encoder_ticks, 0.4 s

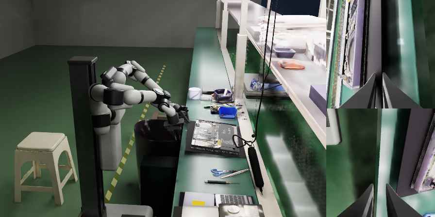R joints -99 58 -83 -130 26 57 -51, 406 -110 68, 22 0 -97, 97 4 22, 16. L joints -73 84 -91 -110 -1 -24 3, 455 202 31, 64 -64 -43, -56 0 -83, 8. Torso joints 400. Base. Camera 476 -1762 832, -8 94 -34, 100 9 0
920,2708,1098,566,2347,2700,1472,16,1212,3000,1008,793,2038,1772,2078,8,400,0,0,2048

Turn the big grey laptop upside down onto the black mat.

920,2708,1098,566,2347,2700,1472,16,1224,2983,1012,805,2037,1775,2080,0,400,0,0,2048
